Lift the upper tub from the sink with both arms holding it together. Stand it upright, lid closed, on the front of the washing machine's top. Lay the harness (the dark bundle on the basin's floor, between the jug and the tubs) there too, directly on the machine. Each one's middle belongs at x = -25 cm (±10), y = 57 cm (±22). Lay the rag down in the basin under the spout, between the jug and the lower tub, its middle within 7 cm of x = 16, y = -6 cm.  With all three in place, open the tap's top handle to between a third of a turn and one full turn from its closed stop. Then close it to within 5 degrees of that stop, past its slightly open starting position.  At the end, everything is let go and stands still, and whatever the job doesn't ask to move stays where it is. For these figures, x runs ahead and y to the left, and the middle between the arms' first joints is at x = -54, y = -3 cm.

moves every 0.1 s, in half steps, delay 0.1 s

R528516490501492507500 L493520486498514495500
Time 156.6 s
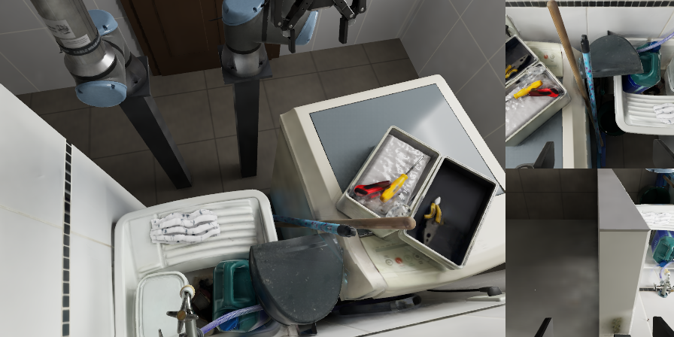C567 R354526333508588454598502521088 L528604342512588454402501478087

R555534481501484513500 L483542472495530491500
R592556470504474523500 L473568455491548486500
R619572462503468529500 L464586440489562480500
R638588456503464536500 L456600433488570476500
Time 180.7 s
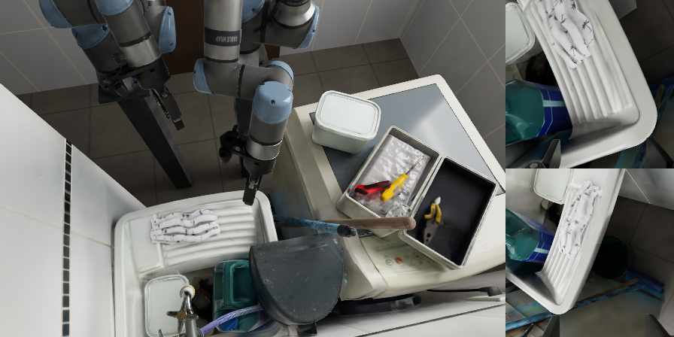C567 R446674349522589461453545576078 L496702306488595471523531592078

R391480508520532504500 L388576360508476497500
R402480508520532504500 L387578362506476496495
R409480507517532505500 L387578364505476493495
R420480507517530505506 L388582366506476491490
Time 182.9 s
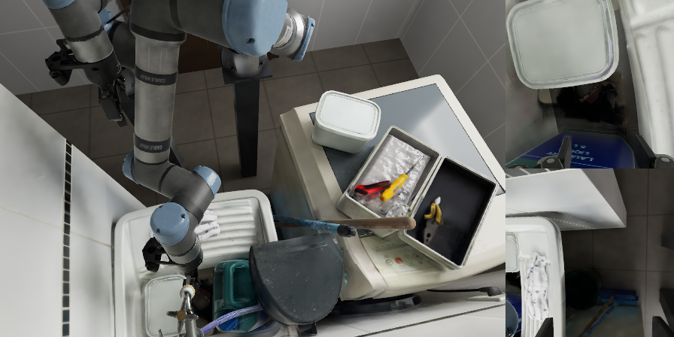C567 R420668351505597475481526595087 L461733260505597477498523597060

L499630437519510497500
L501650434522510498500
L502662432522512500500
L505658444521512502500
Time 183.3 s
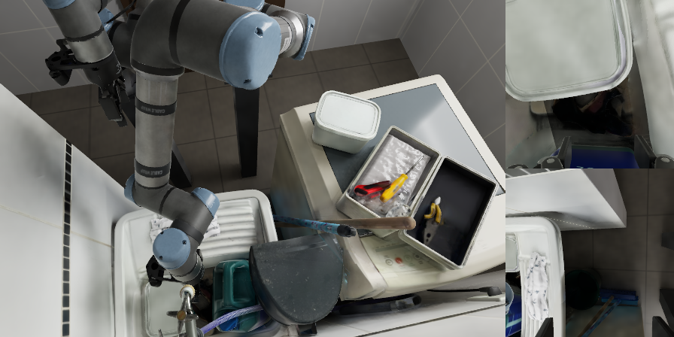C567 R420668351505597475481526595087 L461748253505599485502515599060

L507652455520510504500
L509634473516508502500
L510620485514508503500
L509602495512506503500
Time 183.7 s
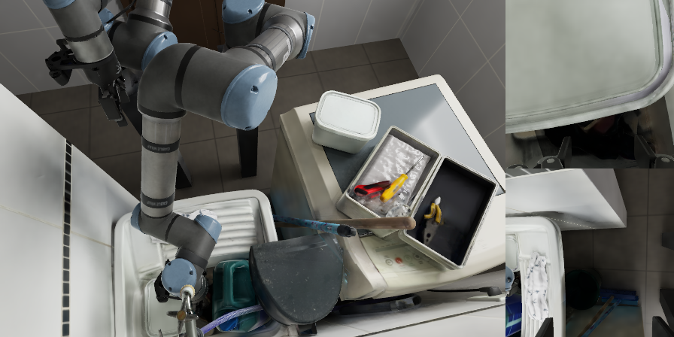C567 R420668351505597475481526595087 L462766248503600492506507600060

L508586501509506504500
L505572504507504503500
L505560504506504502500
L503544503504502501460
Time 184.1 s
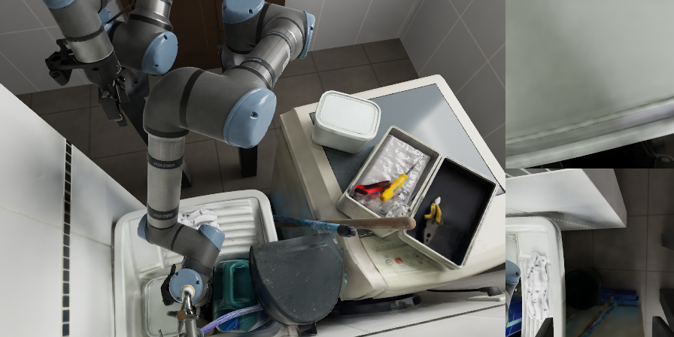C567 R420668351505597475481526595087 L463776248502600496508504600060

L503530503502502501460
L503518503502500501460
L503512503
L503506503500500500460
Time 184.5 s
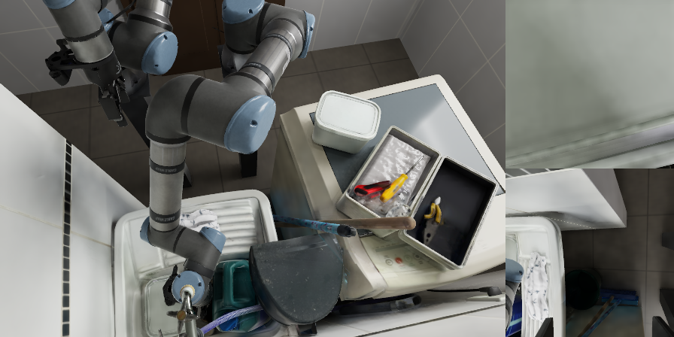C567 R420668351505597475481526595087 L463779247502600496509503600047

L503502508502500501460
L503502508502500501460
L503502508502500501460
L503500508
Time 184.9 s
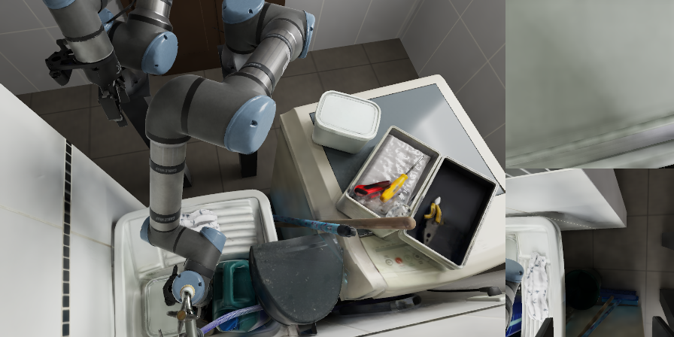C567 R420668351505597475481526595087 L463779248501600497509503600047

L504500506
L502502505
L502502505
L502502505
L503502503
L503502503
L503502503
L503502503
L503502503
L503502503
L503502503
L500486504
L500470506503498499490
L497450507501496498490
L494432509
L492412510497494497490
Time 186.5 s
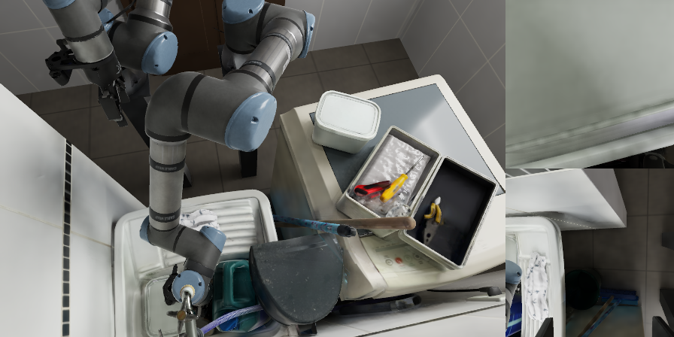C567 R420668351505597475481526595087 L463775249502600498508502600046

L488398513493492497490
L489376517487490495490
L487358521483488495490
L490342520480486496490
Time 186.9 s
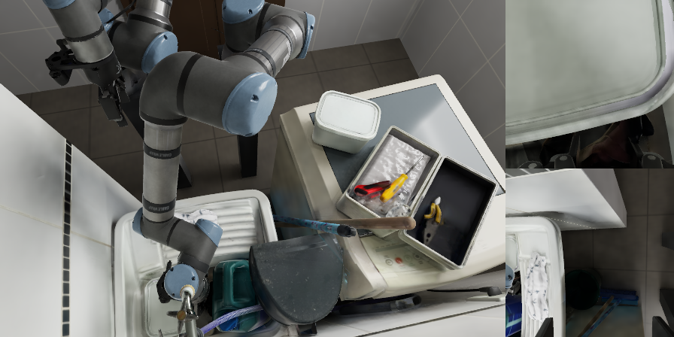C567 R420668351505597475481526595087 L461763250504600494504505600044

L495332517477486497490
L498326521478484500490
L499324523478484502490
L498330547480484503490
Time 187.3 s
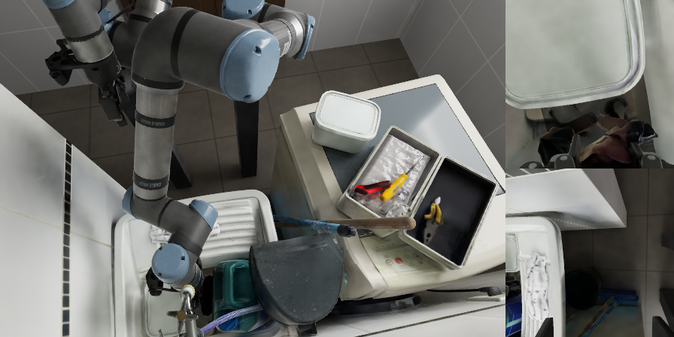C567 R420668351505597475481526595087 L461743252505599486498514599044

L495338567481484503490
L492356585486486503490
L488372599488486504490
L492410579490490503490
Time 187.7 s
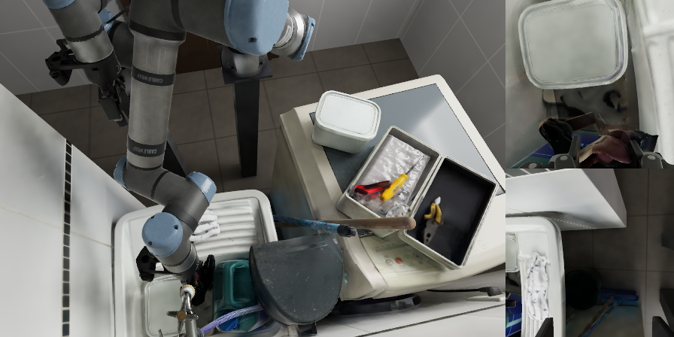C567 R420668351505597475481526595087 L460724260505598479492521597044

L495442556493494501490
L497466533
L498482516
L499490508
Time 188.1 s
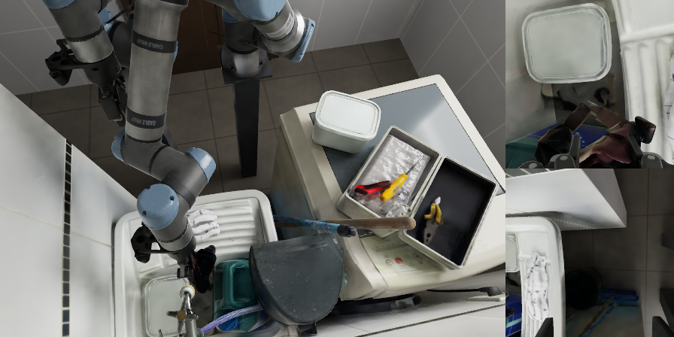C567 R420668351505597475481526595087 L459717267505597477489524597044

L499494504
hold
hold
hold
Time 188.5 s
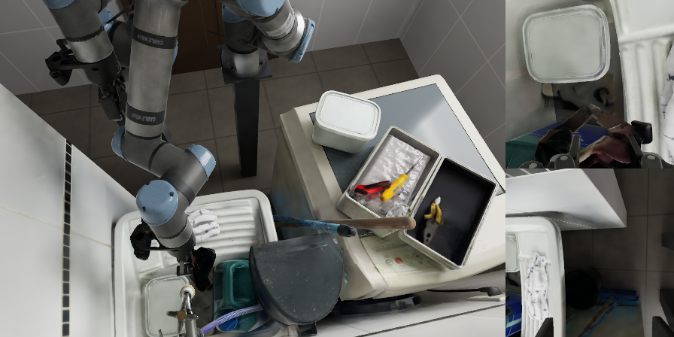C567 R420668351505597475481526595087 L459717268505597476489524596044

hold
hold
hold
hold
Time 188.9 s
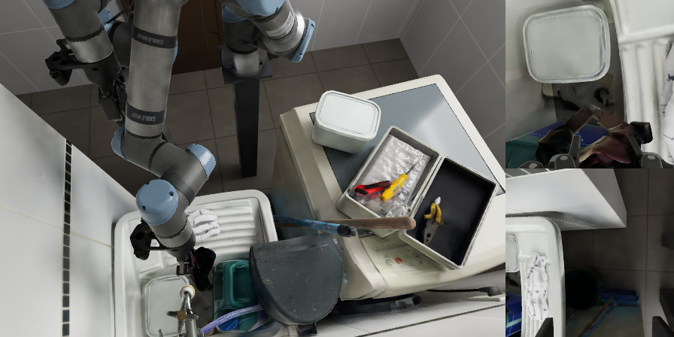C567 R420668351505597475481526595087 L459716268505597476489524596044

L517476528504496501490
L531452556505494504490
L552428590506488507490
L569410614508486507490
L582404628508484507490
L594404635509482506490
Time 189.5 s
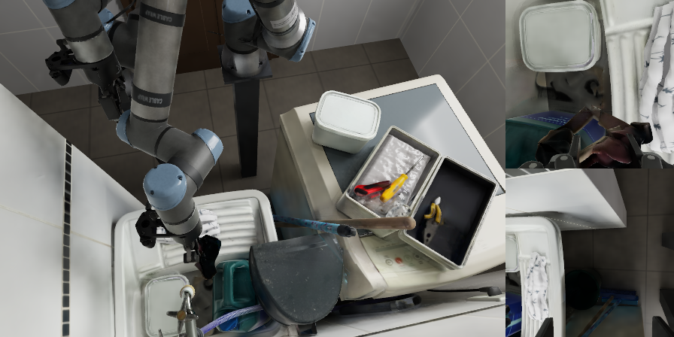C567 R420668351505597475481526595087 L465707278504598479484521596044

L605408635507480505490
L614412634507480503490
L623416629507478503490
L629418625508478501490
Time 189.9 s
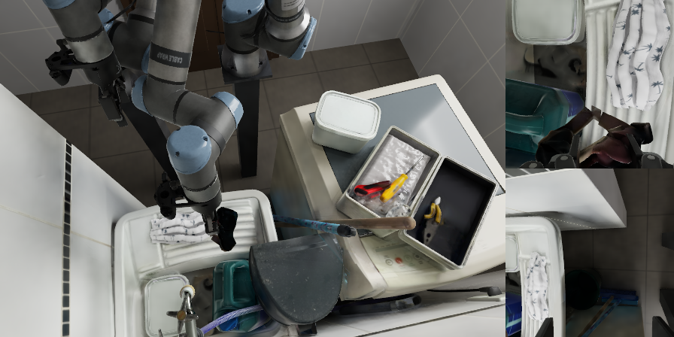C567 R420668351505597475481526595087 L478696294503598482476518595044

L635418619508478501490
L641420615508478501490
L645420610508478501490
L650420605508478501490
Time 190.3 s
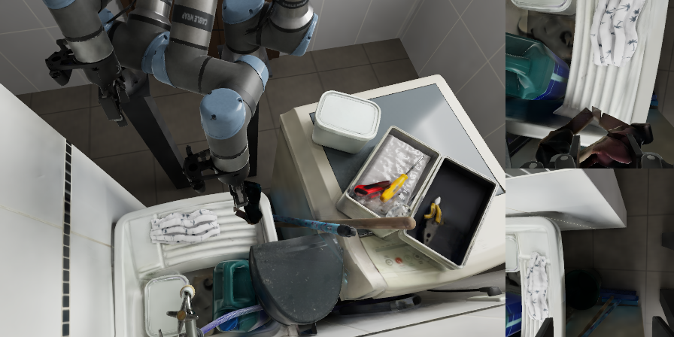C567 R420668351505597475481526595087 L495686308504599486467515593044

L651422602508478501490
L652422600508478501490
L652424600508478501490
L654424599508478501490
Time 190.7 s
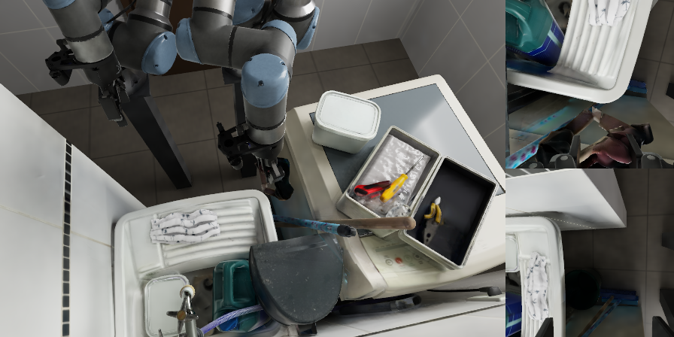C567 R420668351505597475481526595087 L513676320505599490459512590044

L654426599508478501490
L657428598508478501490
L658438600506478500490
L660448601506478500490
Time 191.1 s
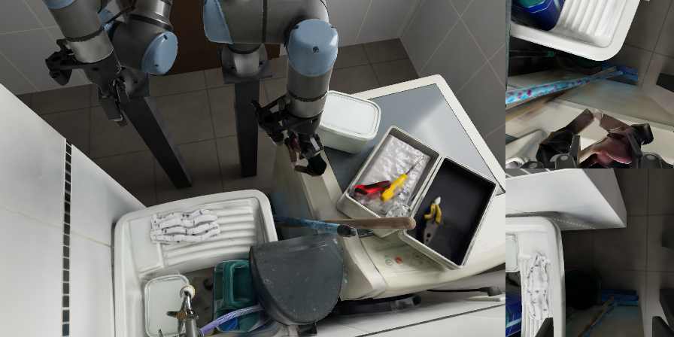C567 R420668351505597475481526595087 L532668331506600493450508586044

L662460602506478502490
L663468604506480502490
L665478605504480501490
L665484605504480501490
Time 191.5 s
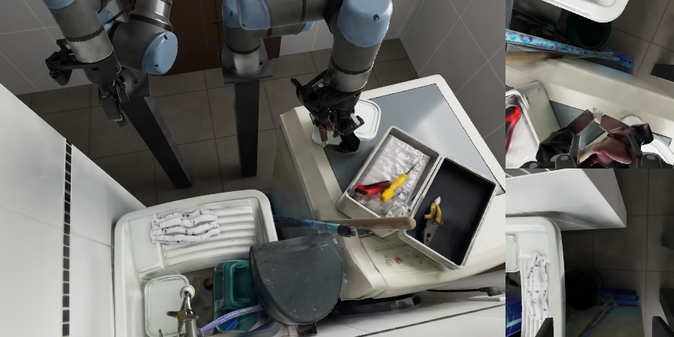C567 R420668351505597475481526595087 L552663343506600496443506582044

R516520481504500506500 L666490608504480501490
R535538462509500514500 L666496608503480503490
R555562438514502523500 L666502608503478503490
R573580420520502530500 L666506608503478503490
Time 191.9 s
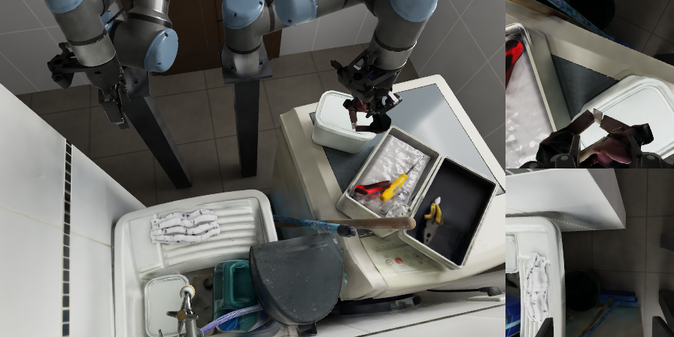C567 R422671348502597478480522595087 L572662356505600498436505577043

R587590406521502534500 L663518609503478503490
R595600398523502539500 L661526608503478503490
R601604394523502539500 L655550603501478503490
R602608392524502542500 L648570598501478503490
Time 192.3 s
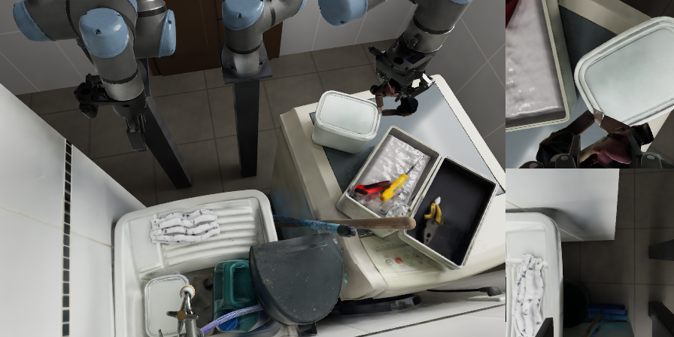C567 R431681337488598487479510597087 L591664368504600500429503570043

R602608392524502542500 L633602588501478503490
R602608392524502542500 L618626576501480503490
R602608392524500542500 L598644561501480503490
R599608393524500542500 L581654550500482504490
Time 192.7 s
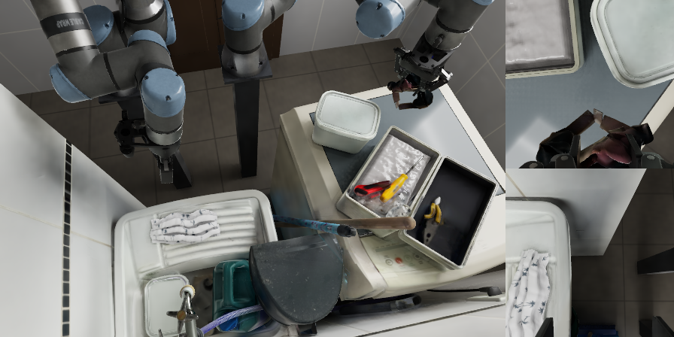C567 R443693323471596498479496598087 L607676378503600500423502564043

R599606393524500542500 L563648541500484504490
R596606394524502542500 L547640532500486504490
R592600399523502539500 L537622526500488504490
R586594405521502539500 L529606520500490504490
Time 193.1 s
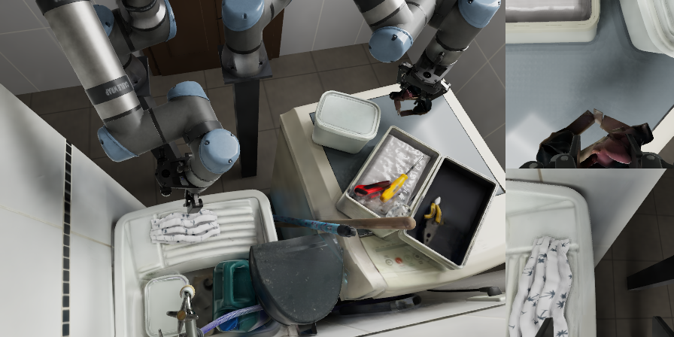C567 R455706310455589508482482597087 L615693383501600500419501559043

R575582416519500533500 L522590515499492502490
R567574425518500531500 L518578514499492502490
R548552446513500522500 L511558509499494502520
R531534465509500514500 L506540507499496502520
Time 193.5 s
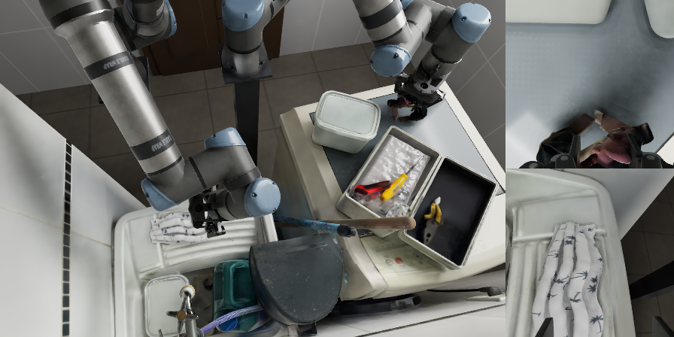C567 R464715300443581515485472595087 L618703384501600500417500556043

R518520481505500509500 L502524505501498503520
R508510490 L501514503502498501520
R503504497 L499508502502500501520
L499504502500500500507
